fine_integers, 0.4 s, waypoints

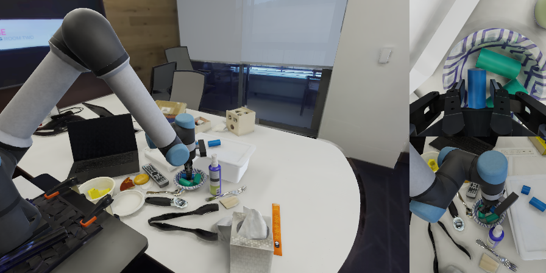R 592 -144 42, 9 10 -99, -76 -63 -13, 38. Camera -47 -660 653, 74 49 -46, 53 -85 -4
59187,-14382,4195,-27298,12787,-673,3762

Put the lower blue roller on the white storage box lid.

59348,-14295,3437,-27284,12777,-680,3833
